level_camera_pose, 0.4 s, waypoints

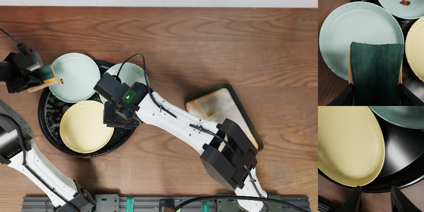R -128 806 220, -37 93 -2, 93 37 1, 30. L -366 756 350, 53 82 22, 41 -1 -91, 40. Camera 906, 1 95 32, 100 -1 0
R468701305463593498593537501030 L408689337553582522541499409040

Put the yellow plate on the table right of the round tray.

R467707306466594499594533499030 L408689337553582522541499409000
